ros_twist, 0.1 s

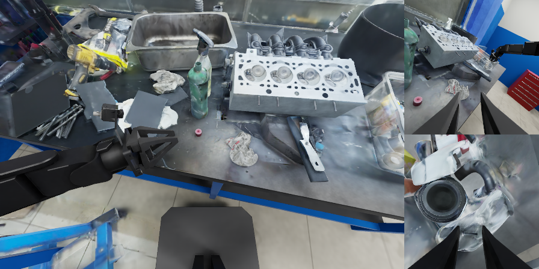R 390 -685 87, 14 -15 -98, -74 -68 0, 32. L 383 96 216, 39 -92 -6, -81 -37 45, 29. Base. Camera 219 24 515, 50 0 -87, 0 -100 -1

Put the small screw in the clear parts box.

right_twist: {linear: {x: -0.017, y: 0.000, z: 0.136}, angular: {x: -0.15, y: -0.19, z: -0.10}}
right_gripper: {position: 0.033}
left_twist: {linear: {x: 0.000, y: 0.000, z: 0.000}, angular: {x: 0.00, y: 0.00, z: 0.00}}
left_gripper: {position: 0.030}
cmd_vel: {linear: {x: 0.000, y: 0.000}, angular: {z: 0.00}}
